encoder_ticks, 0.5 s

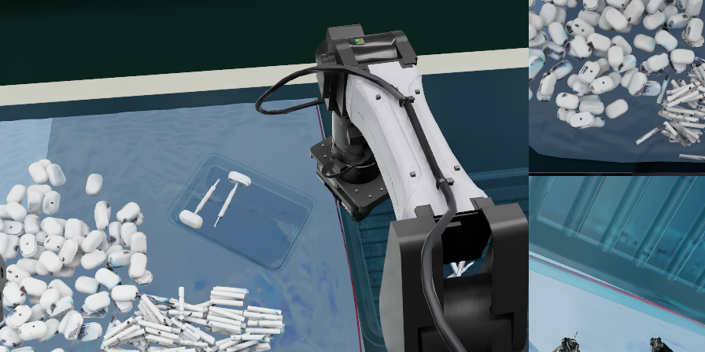R joints 4 133 119 -81 4 66, 429 -160 78, -9 -7 -99, -88 -46 11, 27. L joints 13 78 99 -85 6 11, 274 229 312, 45 0 -90, 0 -100 0, 94. Camera 55 -13 805, 51 -5 -86, -9 -100 0
2092,3565,3404,1123,2093,2797,27,2197,2931,3172,1083,2119,2177,94

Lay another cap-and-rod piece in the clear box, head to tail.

1985,3491,3338,1111,2075,2753,28,2197,2931,3172,1083,2119,2177,94
